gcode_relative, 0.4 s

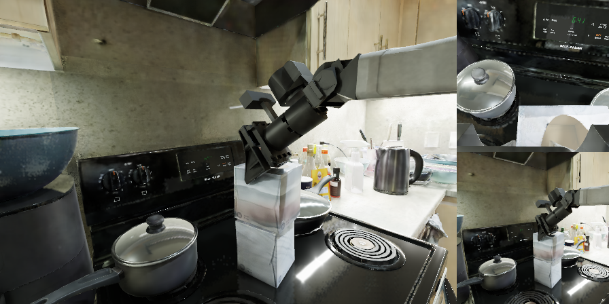R 547 -75 240, 82 4 -58, 4 -100 -1, 42. Camera 280 275 369, 70 -70 -15, -71 -70 -5

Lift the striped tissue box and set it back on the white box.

G91 G1 X-0.1 Y-0.3 Z0.8 A0.2 B0.1 C0.0 S42.2
